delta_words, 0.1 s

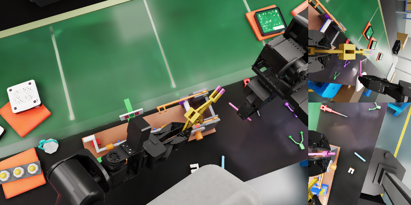R 244 838 220, -6 98 -20, -81 -17 -56, 11. L 91 879 192, 75 43 50, 64 -31 -70, 8. Camera 1142, 0 96 29, 100 0 0

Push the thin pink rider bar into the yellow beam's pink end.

R left 5 up 29 away 9 tipaway 1 ccw 2 tipleft 3 close 11 L tipaway 0 close 8
